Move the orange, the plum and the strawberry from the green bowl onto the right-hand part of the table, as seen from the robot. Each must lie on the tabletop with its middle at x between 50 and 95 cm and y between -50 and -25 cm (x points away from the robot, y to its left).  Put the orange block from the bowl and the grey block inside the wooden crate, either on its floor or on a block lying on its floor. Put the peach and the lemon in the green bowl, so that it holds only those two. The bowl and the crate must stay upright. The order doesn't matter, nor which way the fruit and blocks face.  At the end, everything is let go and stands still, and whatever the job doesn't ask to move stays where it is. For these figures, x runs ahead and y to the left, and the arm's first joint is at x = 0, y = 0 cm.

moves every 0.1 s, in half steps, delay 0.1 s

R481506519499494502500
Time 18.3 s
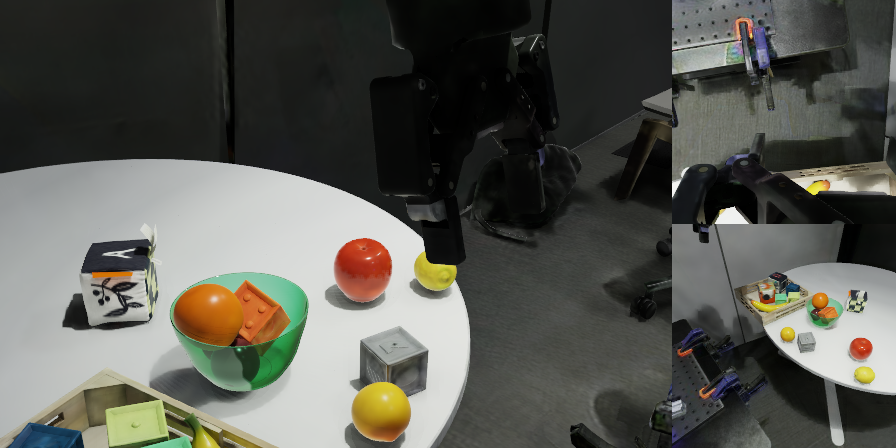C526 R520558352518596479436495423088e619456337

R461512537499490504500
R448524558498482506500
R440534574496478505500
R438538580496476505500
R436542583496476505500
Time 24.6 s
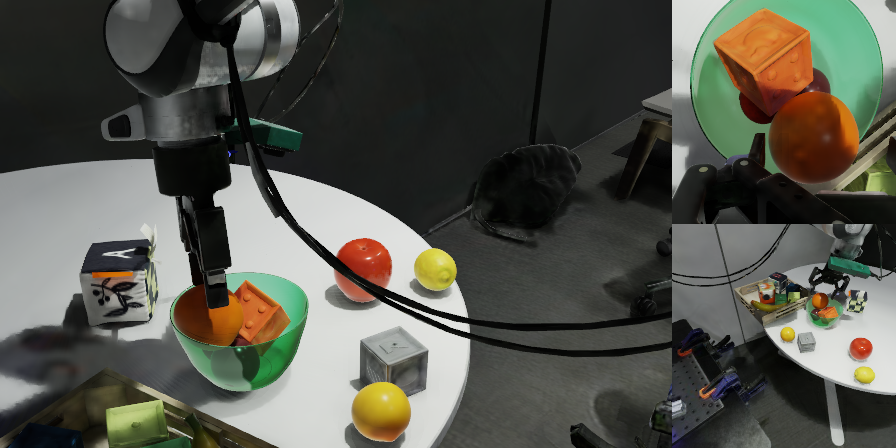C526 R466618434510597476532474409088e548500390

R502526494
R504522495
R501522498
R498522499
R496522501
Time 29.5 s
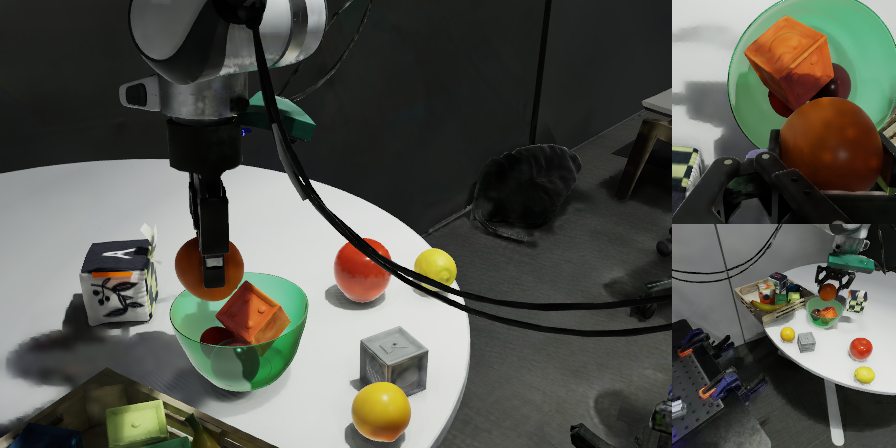C526 R465611441499599486523486404068e552492388

R508502494
R502508494
R499506496
hold
R496498499
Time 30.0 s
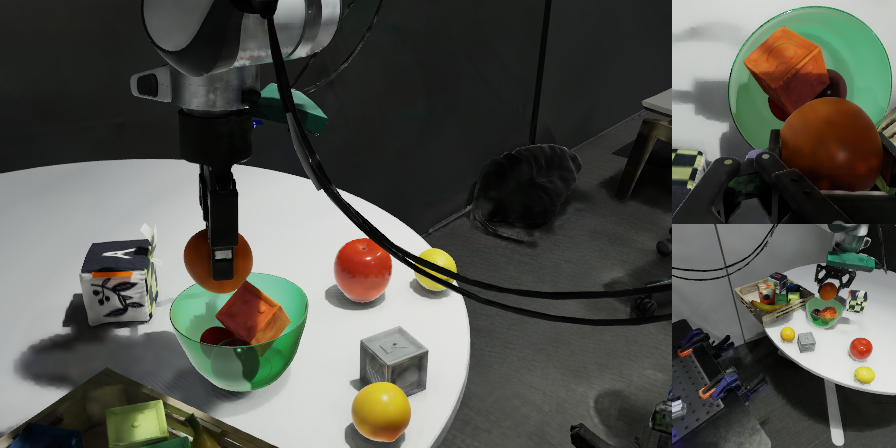C526 R467611440498599487522487403068e554489387

R496498499
R496498499
R496498501
hold
hold
hold
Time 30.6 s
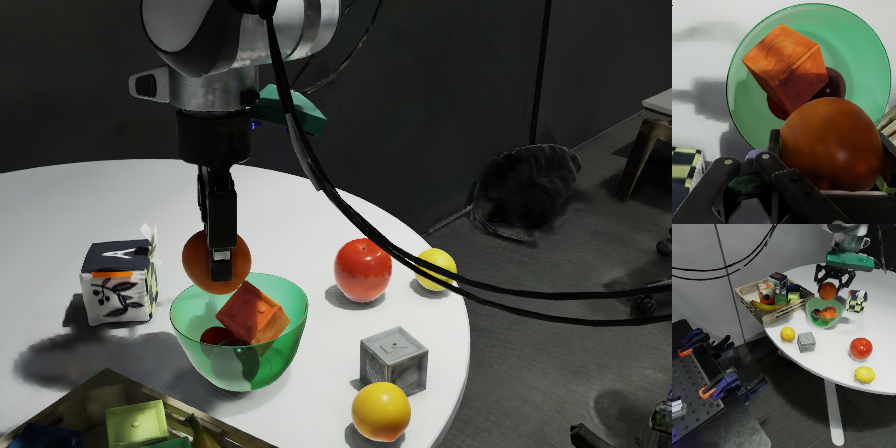C526 R467610440498599487522487403068e554489387

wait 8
R511490512506508502490
R521476524511516506490
R530480553514520509490
R541486570516520510490
R545494577514520509490
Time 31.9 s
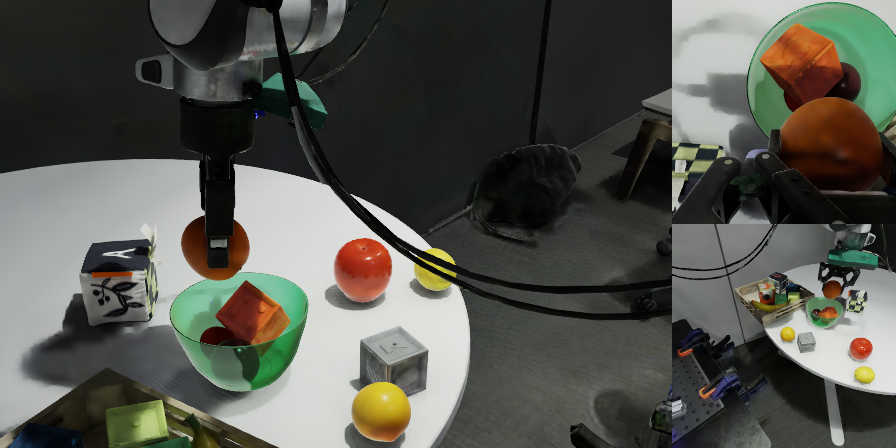C526 R467608446494599491516492402068e555488387

R541506581512518508490
R533512582510516508490
R523518585510514508490
R514522569508510507490
R508528573508512507490
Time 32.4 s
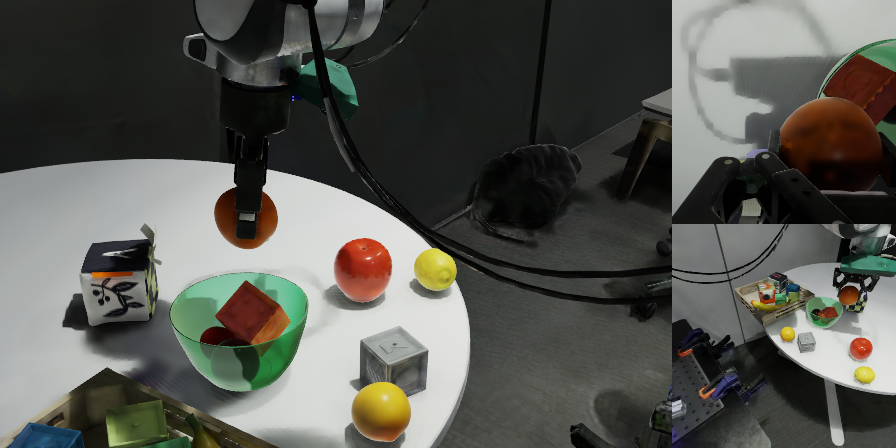C526 R473608462489599500505500400068e558487390

R505532580510512508490
R505532593511516510490
R502530577507512509490
R505530580509514510490
R508530586511514510490
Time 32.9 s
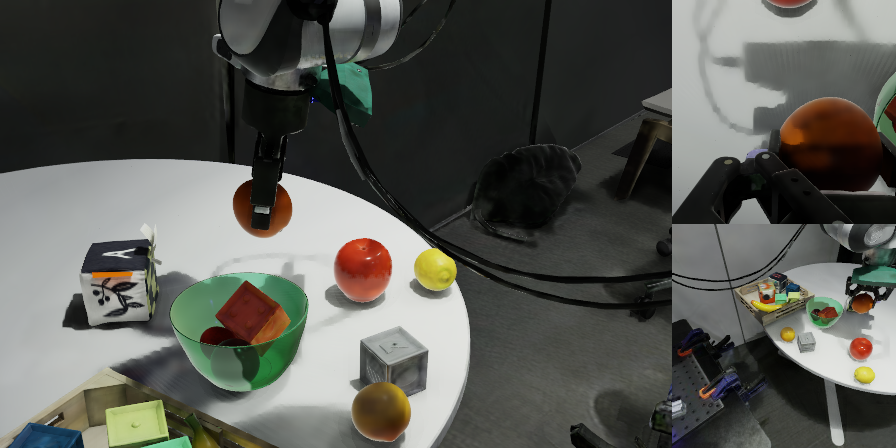C526 R476611475485599506497506400068e558491394

R513532594511516510490
R509528571508512507490
R509528575510512508490
R509528582512514508490
R514532592513516511490
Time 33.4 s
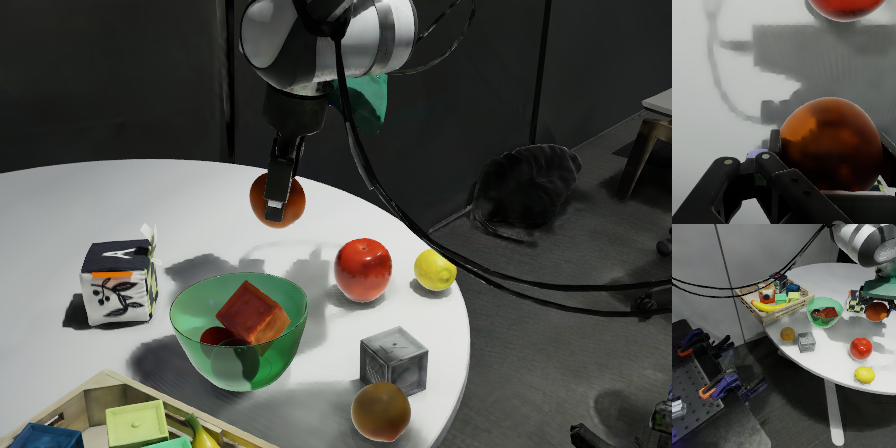C526 R480614488481597513489511401068e559497399

R511528572510512508490
R511530576510512508490
R511530582512514508490
R513530594513516511490
R510528574510512508490
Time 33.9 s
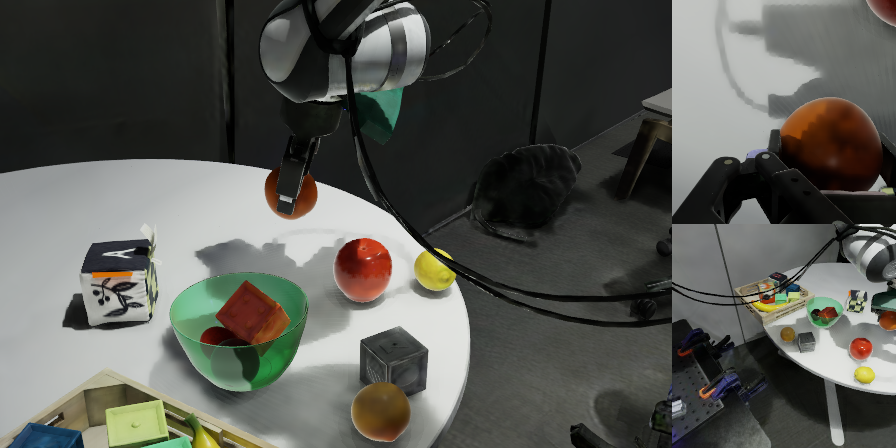C526 R483618501478595521479516403068e559503404

R510532578510512508490
R510532584510512508490
R513534594512512508490
R518544600514514509490
R516552597516516510490
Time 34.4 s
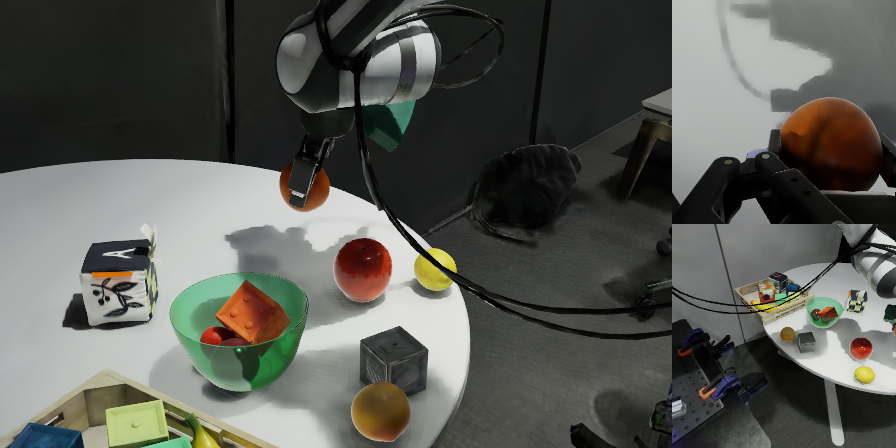C526 R488621515476593527471520406068e560511408

R511554589516516510490
R504548572514512509490
R498546554514512509490
R493542542512512508490
R495540532512510508490
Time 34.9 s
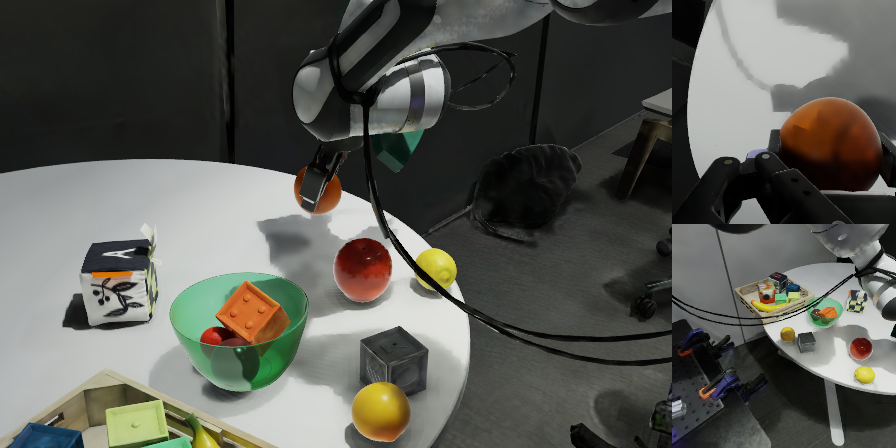C526 R491629527474590535461524411068e561523413

R495536526511508506490
R496530522509506503490
R497526516508504503490
R497522509508502501490
R498522506506500500490
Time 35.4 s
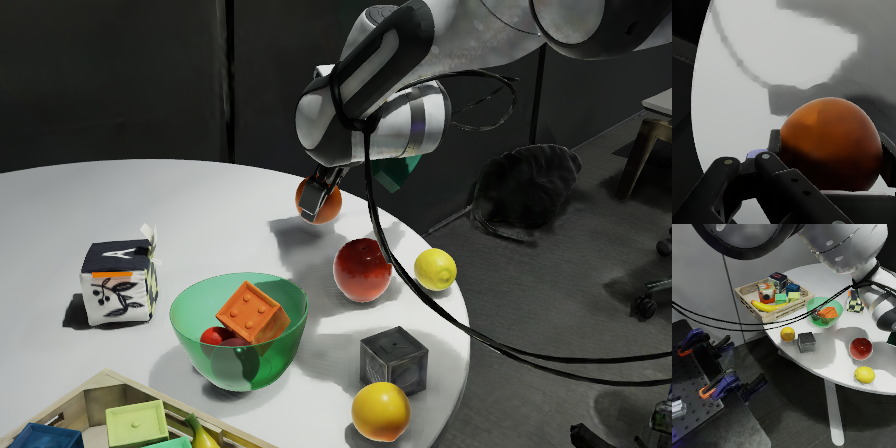C526 R492634530473588539456525414068e561529413

R499524502
R499522502
R497516503
R497512503
R496508505
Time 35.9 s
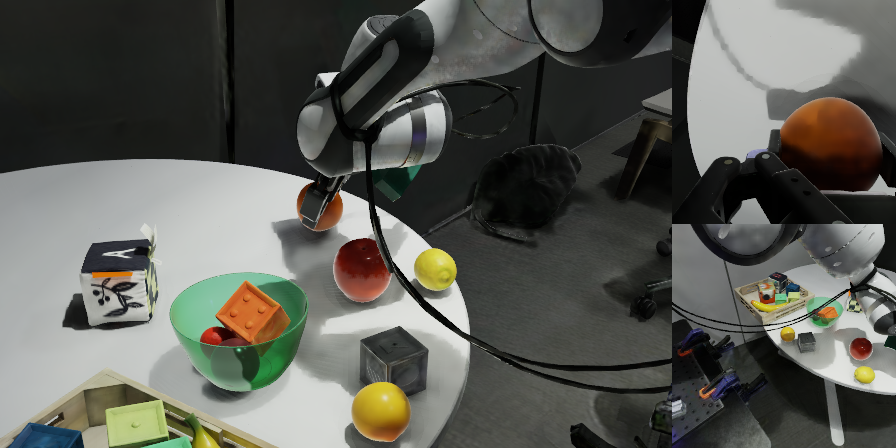C526 R492636529473588540456526414068e561530414

R496508505
R496508505
R496508505
R497508503
R499504504
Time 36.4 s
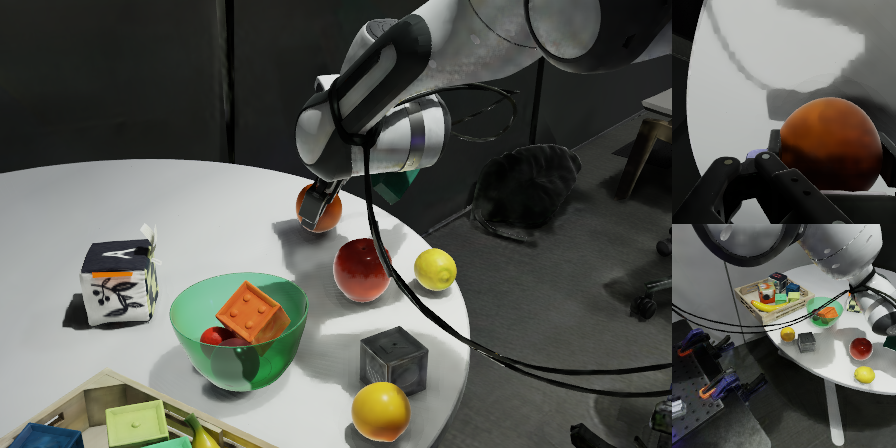C526 R491637530473587541455527415068e560531413

hold
hold
R503502499
R503502499
R503502499
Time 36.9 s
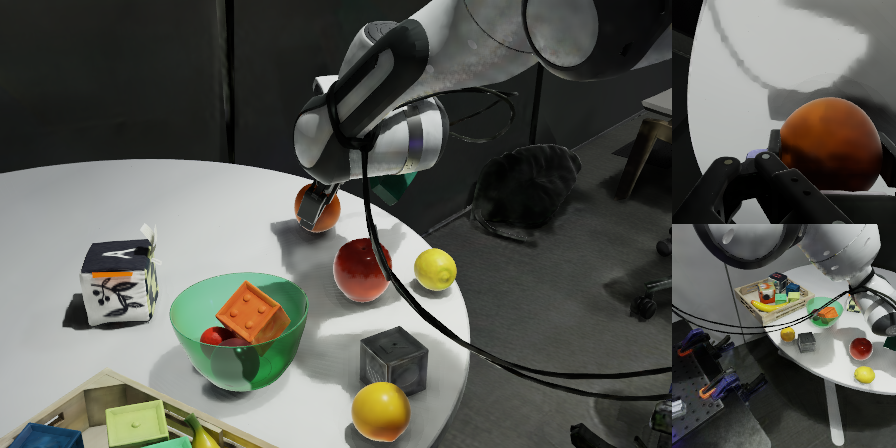C526 R491637530473587542456528415068e560532413

R503502499500500500521
R503502499500500500521
R503502499500500500521
R503500499500500500514
hold
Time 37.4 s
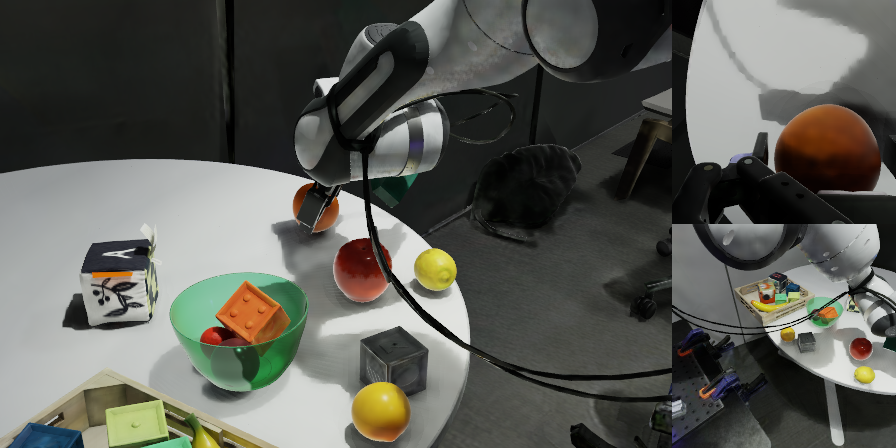C526 R491638530474587542456528414087e560532413

R500494500
R500494500
R500496500
R501496498
hold
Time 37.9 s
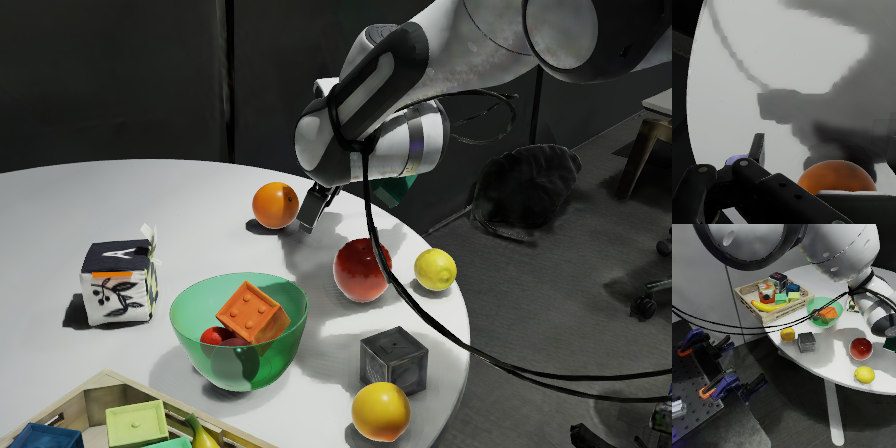C526 R491638530473587542456528415089e560532413

hold
hold
R508476484494506500500
R514456471490510499500
R527430437482518496500
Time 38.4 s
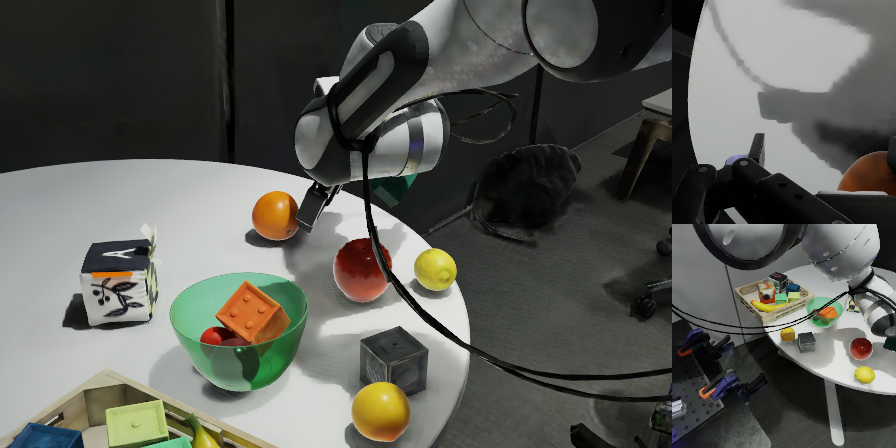C526 R491637530473587542456528415089e560530412

R537414403475526493500
R541426379474528491500
R546442366474526491500
R551462363476524491500
R548480390479520493500
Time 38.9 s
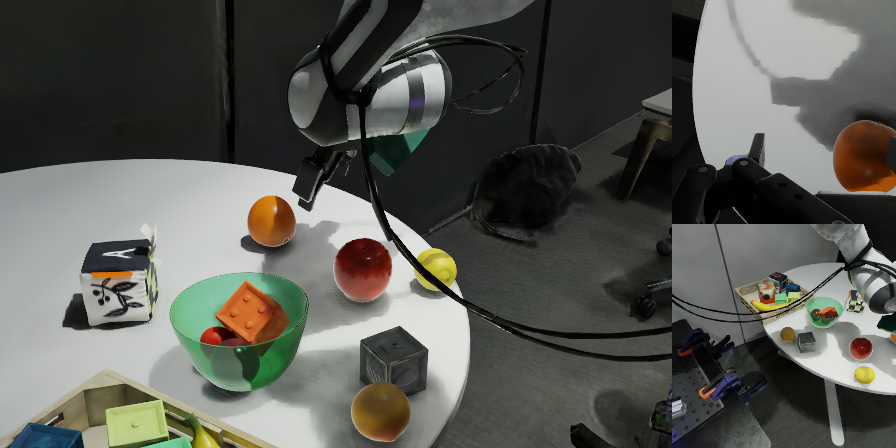C526 R493624519479591537447521418089e557513407

R548490394481518493496
R546494393481520493500
R543496386481520493500
R534494404485516495500
R533490401485516495500
